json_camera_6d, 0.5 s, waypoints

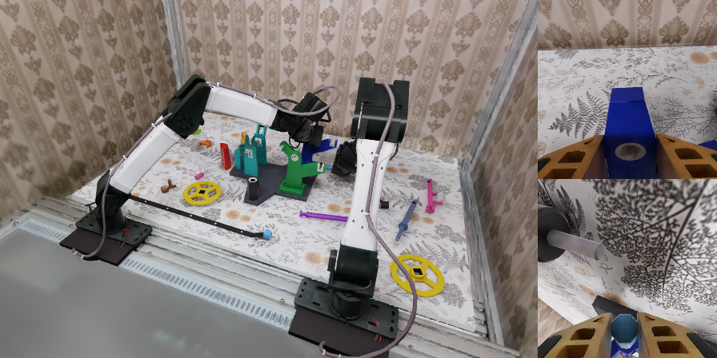R 216 -35 1027, -33 38 87, -32 82 -48, 16. L 136 -147 1035, 31 -8 95, 93 23 -28, 33. Camera 598, 0 -82 -58
{"right": {"position": [0.216, -0.035, 1.027], "rotation": [0.891, 0.429, 0.148, -0.316, 0.820, -0.477], "gripper": 0.016}, "left": {"position": [0.136, -0.147, 1.035], "rotation": [0.200, -0.969, -0.142, 0.931, 0.233, -0.281], "gripper": 0.033}}

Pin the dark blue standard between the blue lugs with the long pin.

{"right": {"position": [0.216, -0.035, 1.027], "rotation": [0.891, 0.430, 0.149, -0.318, 0.823, -0.471], "gripper": 0.000}, "left": {"position": [0.146, -0.150, 1.055], "rotation": [0.193, -0.971, -0.142, 0.929, 0.228, -0.291], "gripper": 0.030}}
